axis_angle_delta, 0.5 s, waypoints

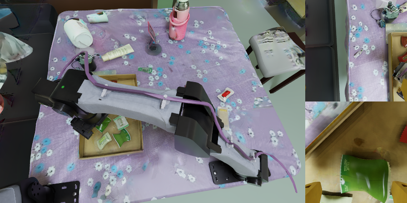R 208 152 45, 7 7 -100, 76 -65 1, 66. L 275 347 319, 49 -1 -87, -2 -100 0, 93. Camera 29 12 559, 41 -10 -90, -13 -99 5

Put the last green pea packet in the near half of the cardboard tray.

right position: -0.7 -0.7 -2.3; rotation: -0.68 0.73 0.11 4.0; gripper: 6.7
left position: 0.0 0.0 0.0
